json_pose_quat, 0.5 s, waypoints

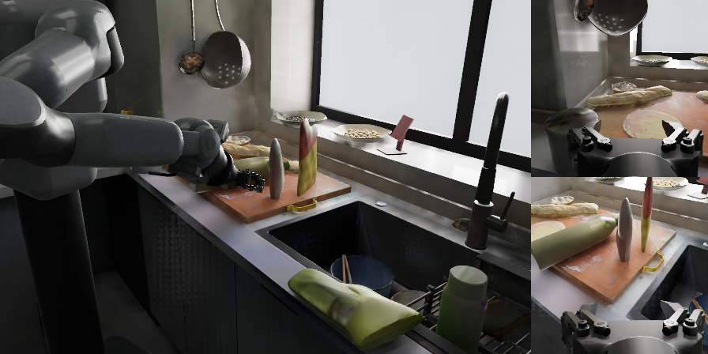R 289 -326 151, 77 22 -60, 28 -96 0, 89. L 417 207 169, 96 -14 -25, -14 -99 1, 89. Camera -490 -921 553, 77 53 -35, 56 -83 0
{"right": {"position": [0.289, -0.326, 0.151], "rotation": [0.064, -0.884, -0.126, -0.445], "gripper": 0.089}, "left": {"position": [0.417, 0.207, 0.169], "rotation": [0.047, 0.790, -0.053, 0.610], "gripper": 0.089}}

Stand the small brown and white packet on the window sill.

{"right": {"position": [0.328, -0.317, 0.159], "rotation": [0.073, -0.869, -0.133, -0.470]}, "left": {"position": [0.425, 0.218, 0.149], "rotation": [0.014, 0.811, 0.007, 0.584]}}
